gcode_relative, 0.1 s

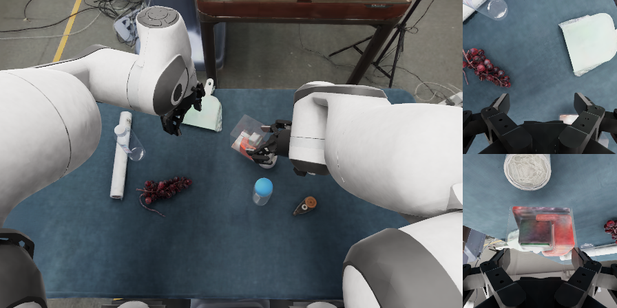R 499 -83 136, 42 64 -65, -84 54 -1, 79. L 519 109 214, 0 0 -100, 84 -54 0, 85. Camera 123 -17 865, 41 1 -91, 1 -100 -1

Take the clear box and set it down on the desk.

T1 G91 G1 X-1.2 Y-14.5 Z-0.3 A0.0 B0.0 C0.0 S39.4
T2 G91 G1 X-0.3 Y13.8 Z2.5
